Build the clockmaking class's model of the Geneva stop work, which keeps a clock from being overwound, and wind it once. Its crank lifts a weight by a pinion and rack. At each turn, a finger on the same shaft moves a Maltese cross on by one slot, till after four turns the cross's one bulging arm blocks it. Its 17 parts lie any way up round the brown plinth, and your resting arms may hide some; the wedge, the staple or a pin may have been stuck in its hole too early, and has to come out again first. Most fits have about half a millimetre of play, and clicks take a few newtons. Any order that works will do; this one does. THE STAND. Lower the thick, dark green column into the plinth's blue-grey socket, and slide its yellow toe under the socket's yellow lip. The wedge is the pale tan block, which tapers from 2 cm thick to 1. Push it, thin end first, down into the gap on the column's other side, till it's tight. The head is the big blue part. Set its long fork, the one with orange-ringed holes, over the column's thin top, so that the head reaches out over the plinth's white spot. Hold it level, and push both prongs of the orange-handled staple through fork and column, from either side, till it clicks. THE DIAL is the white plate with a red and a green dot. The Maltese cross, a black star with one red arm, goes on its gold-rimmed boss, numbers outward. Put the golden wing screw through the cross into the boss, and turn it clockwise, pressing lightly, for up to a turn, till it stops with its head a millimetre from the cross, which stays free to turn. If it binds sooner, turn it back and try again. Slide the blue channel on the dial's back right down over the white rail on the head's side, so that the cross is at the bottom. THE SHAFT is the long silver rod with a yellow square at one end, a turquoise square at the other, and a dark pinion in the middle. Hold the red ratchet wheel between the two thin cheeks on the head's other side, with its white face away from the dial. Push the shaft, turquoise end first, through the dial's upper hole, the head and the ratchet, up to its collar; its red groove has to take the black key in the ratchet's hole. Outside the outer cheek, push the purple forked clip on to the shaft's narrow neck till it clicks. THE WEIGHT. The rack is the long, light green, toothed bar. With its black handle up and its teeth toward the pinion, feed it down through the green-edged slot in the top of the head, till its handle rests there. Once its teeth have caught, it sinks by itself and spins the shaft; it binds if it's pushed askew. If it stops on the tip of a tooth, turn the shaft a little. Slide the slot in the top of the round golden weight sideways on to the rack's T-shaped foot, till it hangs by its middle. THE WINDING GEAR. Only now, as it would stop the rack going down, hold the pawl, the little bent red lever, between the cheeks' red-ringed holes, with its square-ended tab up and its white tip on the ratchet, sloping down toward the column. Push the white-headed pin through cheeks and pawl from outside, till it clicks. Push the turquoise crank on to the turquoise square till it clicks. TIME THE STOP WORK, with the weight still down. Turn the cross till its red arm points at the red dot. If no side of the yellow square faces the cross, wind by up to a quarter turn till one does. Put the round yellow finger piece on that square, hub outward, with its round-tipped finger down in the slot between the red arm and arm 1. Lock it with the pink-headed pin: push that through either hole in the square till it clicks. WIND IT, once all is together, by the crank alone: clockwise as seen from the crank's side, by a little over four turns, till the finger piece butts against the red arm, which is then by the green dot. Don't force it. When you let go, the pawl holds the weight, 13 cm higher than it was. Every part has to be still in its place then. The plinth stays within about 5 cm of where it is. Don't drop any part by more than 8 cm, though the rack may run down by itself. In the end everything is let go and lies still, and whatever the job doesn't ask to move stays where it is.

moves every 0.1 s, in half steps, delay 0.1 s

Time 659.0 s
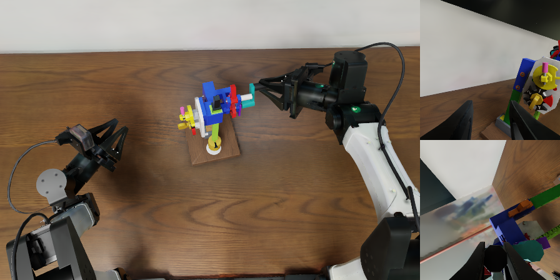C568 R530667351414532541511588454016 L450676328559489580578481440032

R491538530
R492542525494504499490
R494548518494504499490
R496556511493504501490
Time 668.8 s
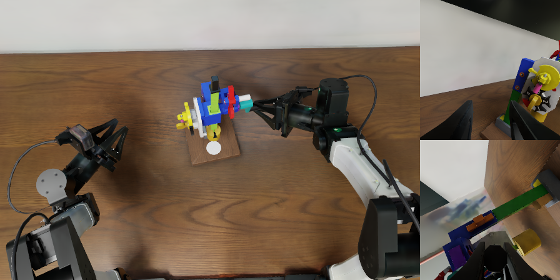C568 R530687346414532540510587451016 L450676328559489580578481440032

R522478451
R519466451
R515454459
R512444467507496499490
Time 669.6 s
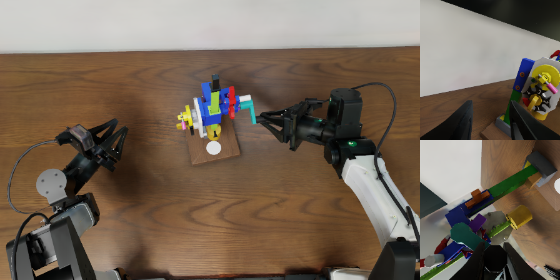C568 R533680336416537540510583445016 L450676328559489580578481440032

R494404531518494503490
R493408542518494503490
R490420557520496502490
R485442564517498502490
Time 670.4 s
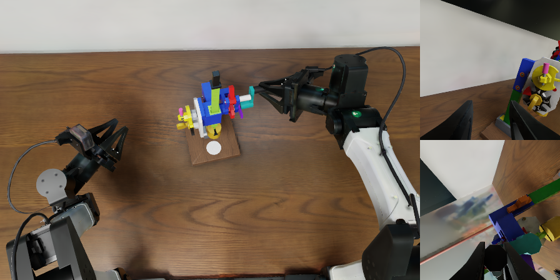C568 R530667350415532541510587452016 L450676328559489580578481440032

R491530536
R494530528
R495520517
R498514510
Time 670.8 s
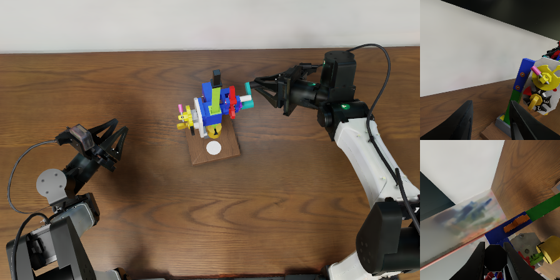C568 R529673355416533542510587451016 L450676328559489580578481440032

R499502506
hold
hold
hold
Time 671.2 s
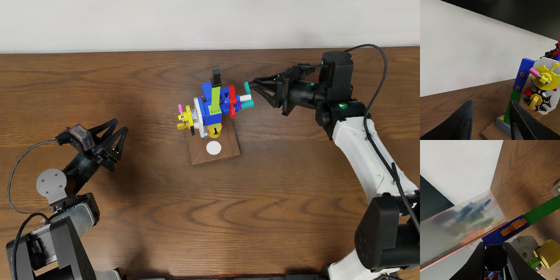C568 R529674356416534542510586451016 L450676328559489580578481440032

hold
hold
R500496500
R503500503
R504506505
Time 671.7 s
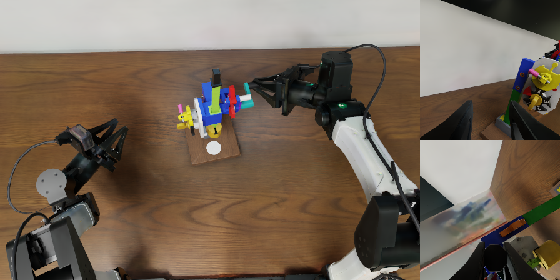C568 R528674356415533541510586451016 L450676328559489580578481440032

R504520505
R505530503
R509542495
R510554490
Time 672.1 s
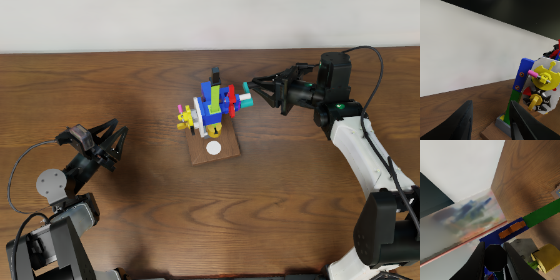C568 R528676357414532541510588454016 L450676328559489580578481440032

R512554480494502499490
R513552471493502498490
R515544462494502499490
R517530458
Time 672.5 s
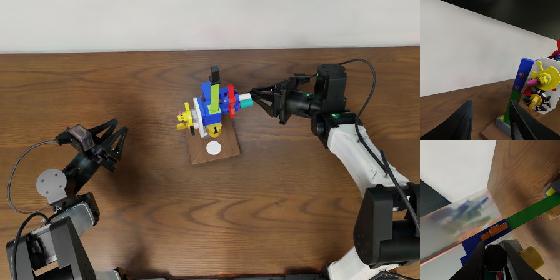C568 R529684354414532540510587452016 L450676328559489580578481440032

R520518455
R520512452499504496490
R522502454499504496490
R520494455
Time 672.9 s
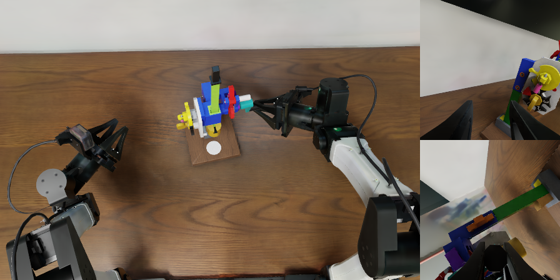C568 R530687347414532540510587451016 L450676328559489580578481440032

R516486456
R514480457
R514474463
R512470467
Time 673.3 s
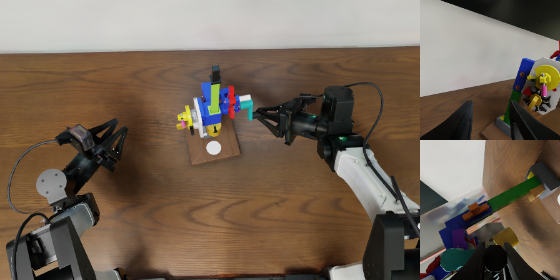C568 R532686341415534540510586450016 L450676328559489580578481440032

R510466471
R510464474
R509462480
R509460482506500501490
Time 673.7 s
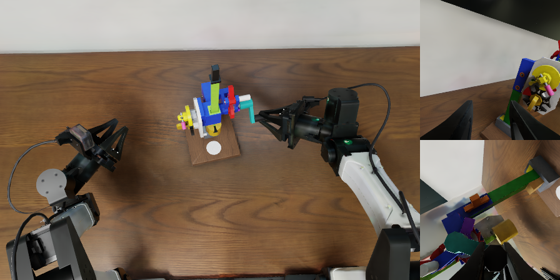C568 R533683338415535540511585449016 L450676328559489580578481440032

R507458486506500501490
R507456489508500501490
R505452493508498501490
R505450493508498501490
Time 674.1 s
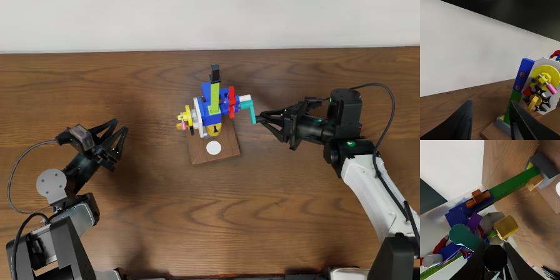C568 R533681337415535540511585448016 L450676328559489580578481440032

R505444496508498501490
R503440497511498501490
R500438500513498503490
R498436501513498503490
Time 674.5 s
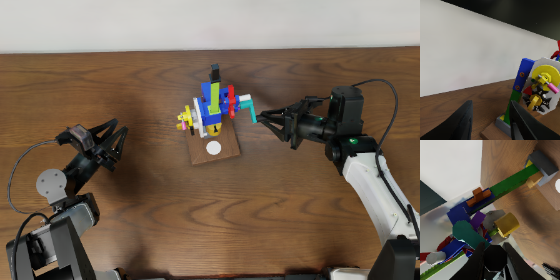C568 R533680337416537539512584447016 L450676328559489580578481440032

R498434504513498503490
R498432507513498503490
R501438507514500501490
R501444507515500503490
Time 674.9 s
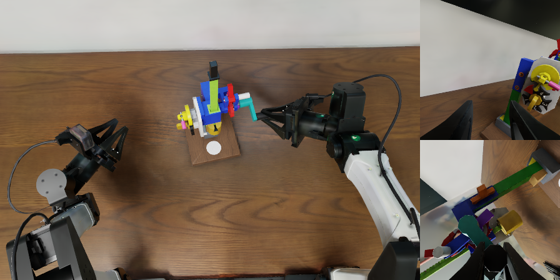C568 R533677337415537538512583446016 L450676328559489580578481440032

R502448506514500501490
R502450506514500501490
R502448506515500503490
R502450506514500501490
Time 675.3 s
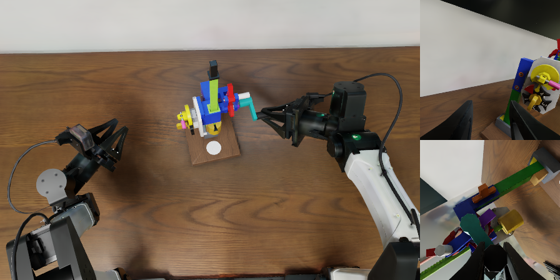C568 R533676337415536538512584446016 L450676328559489580578481440032

R502456506513500503490
R501474504508502501490
hold
hold
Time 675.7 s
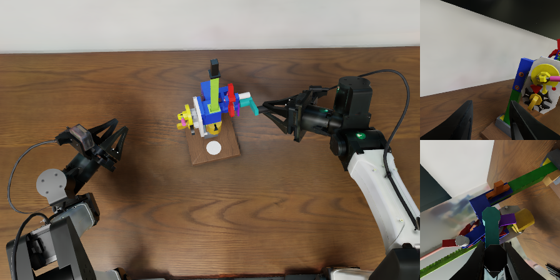C568 R533671338415534540511587452016 L450676328559489580578481440032

hold
hold
hold
hold
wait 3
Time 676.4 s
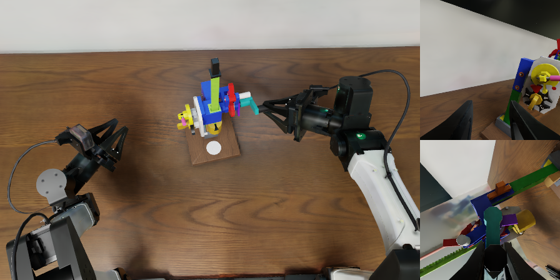C568 R533670338415533541511587452016 L450676328559489580578481440032

hold
hold
hold
hold
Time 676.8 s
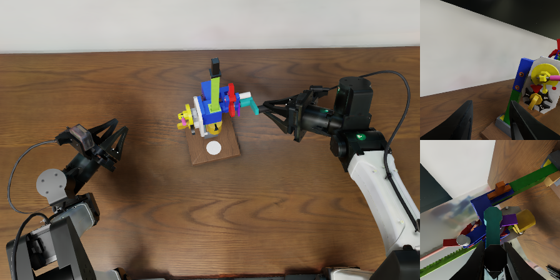C568 R533671338415533541511587452016 L450676328559489580578481440032

R502504496
R505508496
R503512495
R501516492
R501522492
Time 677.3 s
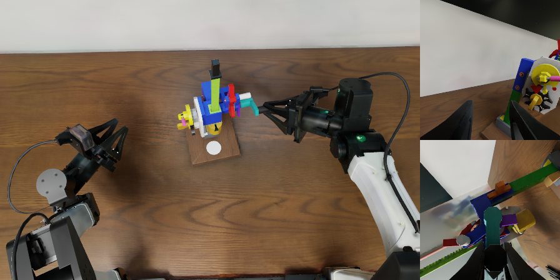C568 R533671338415533542511588453016 L450676328559489580578481440032

R502526490
R502530493
R502534493494498499490
R502532493492498499490
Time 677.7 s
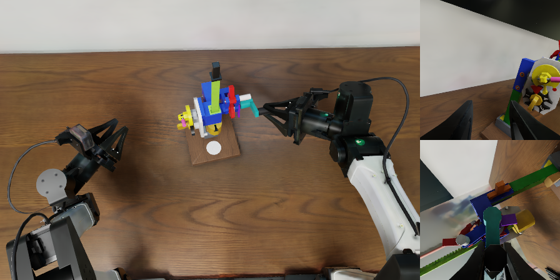C568 R533671337415532543510589455016 L450676328559489580578481440032

R503532495492498499490
R502530496492498499490
R502530496492498499490
R502528496493498498490
R502530496493498498490
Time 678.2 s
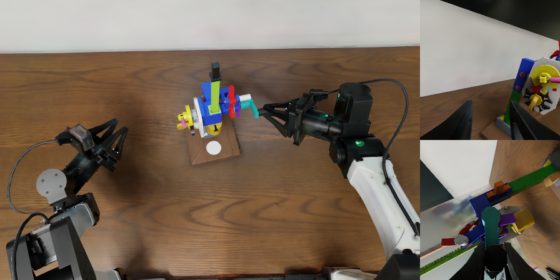C568 R533672337415532543510588454016 L450676328559489580578481440032

R503526497494498499490
R502522499
R501518502
R500514503
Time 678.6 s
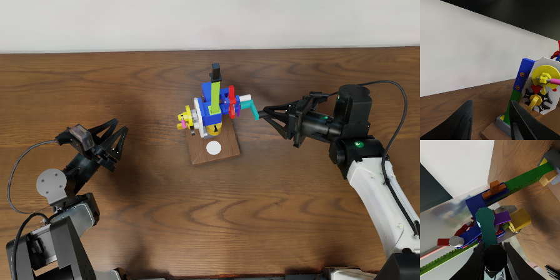C568 R533673336415532542510588453016 L450676328559489580578481440032

R500512503
R501510502
R501506502
R501504502
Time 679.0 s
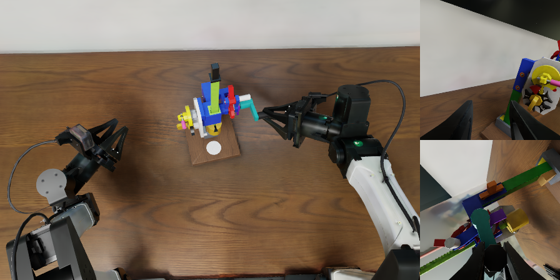C568 R533675336415532540510587452016 L450676328559489580578481440032

hold
hold
hold
R501500502499502498534
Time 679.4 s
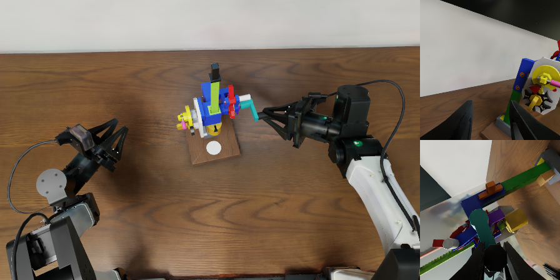C568 R533675336415533540510587452016 L450676328559489580578481440032

R501500502499502498534
R500500503500502500524
R500498503
hold
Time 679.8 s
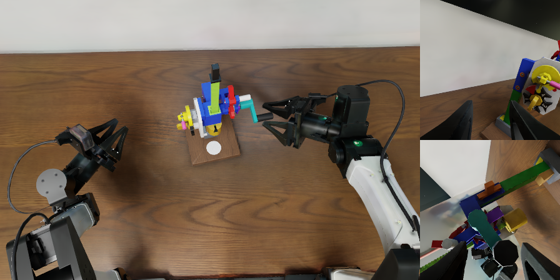C568 R533675336415533540511587451049 L450676328559489580578481440032

hold
hold
hold
hold
hold
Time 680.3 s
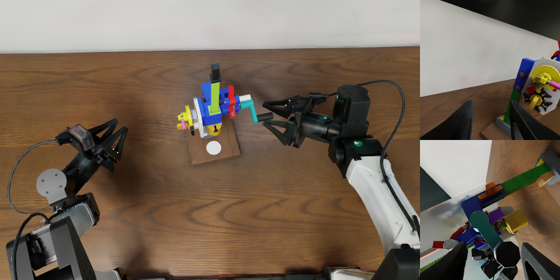C568 R534675336415533541510587452049 L450676328559489580578481440032

hold
R502500499
R504498499
R506496498
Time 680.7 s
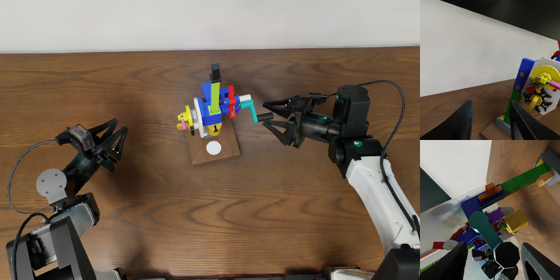C568 R534675336415533541510587451049 L450676328559489580578481440032

R509496495
R515494493
R520490489
R523484484
R525476480507496499500
R533466473510494500500
